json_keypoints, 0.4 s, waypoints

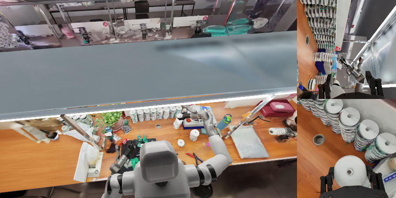R 532 -296 207, 48 48 -73, 71 -71 0, 66. L 325 152 192, 77 -64 5, 9 18 98, 71. Camera -80 50 1267, 63 -4 -77, -9 -100 -3
{"right": {"points": [474.1, -354.1, 295.1, 501.1, -265.4, 207.5, 562.4, -326.4, 207.3]}, "left": {"points": [232.9, 228.5, 185.7, 329.2, 160.4, 236.4, 321.3, 143.9, 146.9]}}

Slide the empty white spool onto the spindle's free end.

{"right": {"points": [474.3, -354.0, 295.0, 505.4, -269.4, 207.4, 558.3, -322.1, 207.1]}, "left": {"points": [347.4, 154.4, 228.5, 444.5, 110.9, 300.7, 437.3, 62.7, 222.2]}}
